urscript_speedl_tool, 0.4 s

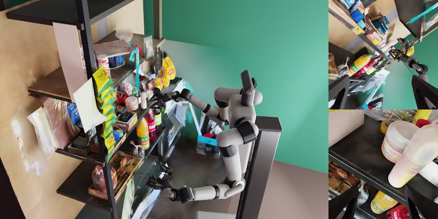R -87 1141 1734, -88 47 5, -8 -25 96, 60. L -41 1160 1151, -44 -16 89, 57 -81 13, 81. Base. Camera 1197, 0 56 83, 100 0 0

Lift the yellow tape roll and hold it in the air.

speedl(in_tool([0.066, -0.039, -0.002, 0.26, -0.64, -0.55]), a=5) # right
rq_move(95) # right
speedl(in_tool([0.000, 0.000, 0.000, 0.00, 0.00, 0.00]), a=5) # left
rq_move(29) # left
set_base([0.000, 0.000, 0.000])
